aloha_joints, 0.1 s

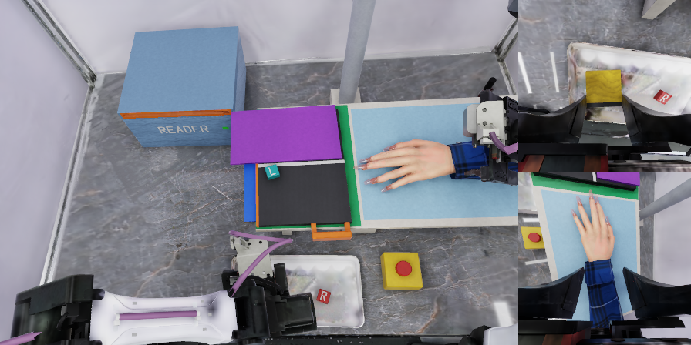R joints -14 95 94 -81 -45 -106, 343 -289 223, 26 66 -71, 95 -3 32, 80. L joints -79 87 46 -49 -31 -88, 100 84 32, 49 8 -86, 17 -99 0, 67. Camera -4 4 835, 43 11 -89, 6 -99 -10
[-1.374, 1.511, 0.810, -0.848, -0.537, -1.539, 0.82, -0.242, 1.664, 1.643, -1.422, -0.777, -1.843, 0.98]

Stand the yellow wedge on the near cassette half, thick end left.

[-1.368, 1.439, 0.923, -1.027, -0.531, -1.490, 0.69, -0.242, 1.664, 1.643, -1.422, -0.777, -1.843, 1.00]
